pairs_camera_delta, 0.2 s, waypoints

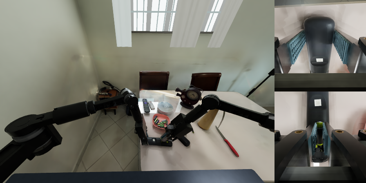R 171 304 579, -44 73 52, 6 -56 83, 10. L 62 325 597, 26 81 53, 6 -56 83, 46. Base. Camera 623, 1 -82 -57

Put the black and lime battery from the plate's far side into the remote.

R: position x=+4 y=-1 z=+2 rotation rx=+0.1 ry=+0.3 rz=+0.1 grip=-2 | L: position x=+0 y=+0 z=+0 grip=-16
